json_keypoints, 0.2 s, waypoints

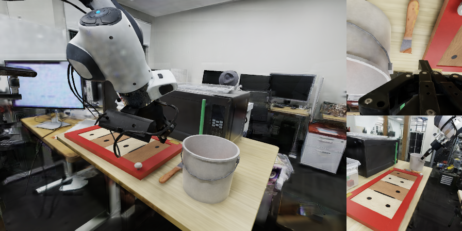R 453 -277 147, 57 2 -82, -5 100 -1, 0. Camera 74 -554 354, 81 52 -27, 55 -83 5
{"arm": {"points": [385.0, -279.1, 245.8, 453.4, -286.7, 147.0, 452.4, -266.8, 146.8]}}

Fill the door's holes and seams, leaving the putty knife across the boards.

{"arm": {"points": [391.0, -282.7, 243.7, 458.4, -290.4, 144.2, 457.4, -270.3, 144.0]}}
